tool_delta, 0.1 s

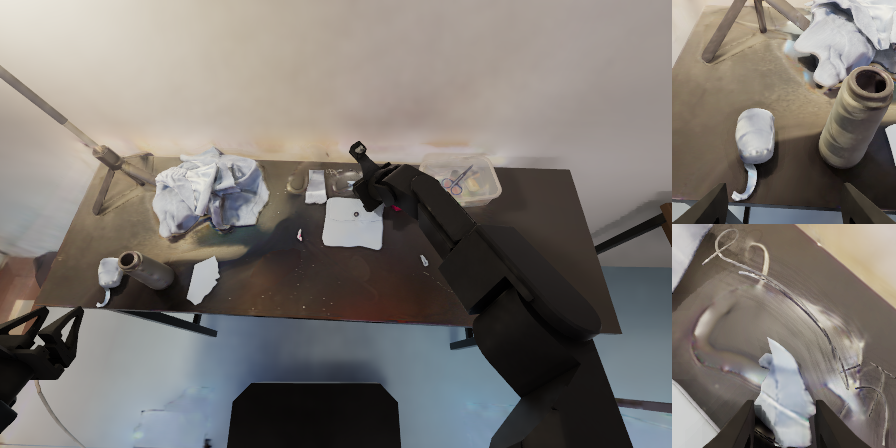R 50 645 397, -38 81 45, 76 -1 65, 29. L -453 510 83, 0 50 87, 100 0 0, 55. Camera 659, -1 90 43, 100 2 0

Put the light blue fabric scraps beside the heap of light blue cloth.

R499497503501499500514 L500500500500500500501
